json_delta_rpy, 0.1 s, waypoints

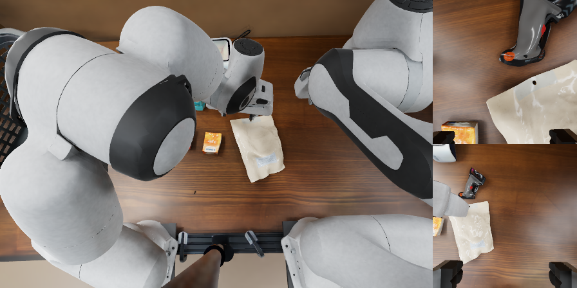R 323 -242 321, -3 0 -100, 2 -100 -1, 78. L 390 -36 97, -16 3 -99, -15 -99 -1, 76. Camera 23 29 896, 32 1 -95, -2 -100 -1

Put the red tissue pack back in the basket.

{"left": {"position": {"x": -26.0, "y": 41.3, "z": 0.6}, "rotation": {"roll": -0.7, "pitch": -0.6, "yaw": -1.1}, "grip": 0.99}}
